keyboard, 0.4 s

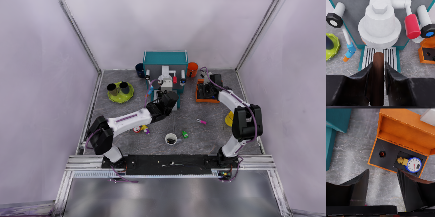R 268 851 602, -15 74 66, 95 -6 29, 62. L 2 723 517, -1 28 96, 100 -1 1, 22. Camera 951, -1 87 50, 100 1 0

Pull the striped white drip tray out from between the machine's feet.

L> a25 f1 w4 e21 x22
